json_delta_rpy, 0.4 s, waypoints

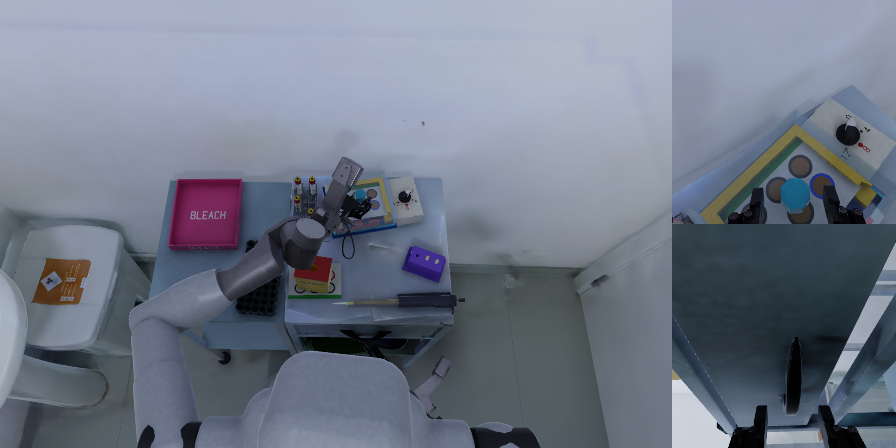R 231 -83 -92, 82 58 -3, -2 -1 -100, 41. L 541 -43 141, 69 -45 -57, -55 -84 0, 48. Camera 30 -1 1134, 40 1 -92, 2 -100 0

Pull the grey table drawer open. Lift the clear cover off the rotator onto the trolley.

{"right": {"position": {"x": 13.0, "y": 10.2, "z": 0.8}, "rotation": {"roll": 0.3, "pitch": -0.2, "yaw": -0.3}, "grip": 0.00}, "left": {"position": {"x": 8.7, "y": -6.9, "z": -11.2}, "rotation": {"roll": 0.4, "pitch": 0.2, "yaw": -0.3}, "grip": 0.00}}
